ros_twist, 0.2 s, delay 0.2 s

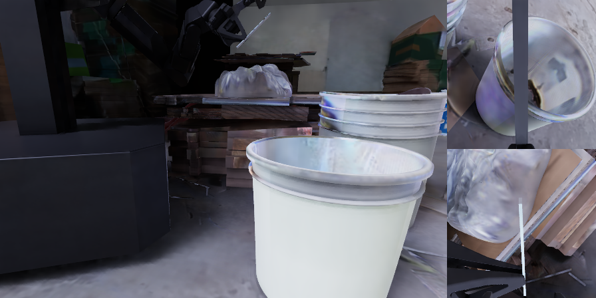R 426 -143 570, 36 66 -66, 31 -75 -59, 31. L 413 -79 499, 40 -76 -51, -63 -63 44, 4. Camera 191 -735 352, 24 94 -24, 97 -25 0

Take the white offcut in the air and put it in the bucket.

right_twist: {linear: {x: 0.000, y: 0.000, z: 0.000}, angular: {x: 0.00, y: 0.00, z: 0.00}}
right_gripper: {position: 0.032}
left_twist: {linear: {x: -0.003, y: -0.002, z: 0.002}, angular: {x: 0.00, y: 0.00, z: 0.00}}
left_gripper: {position: 0.000}
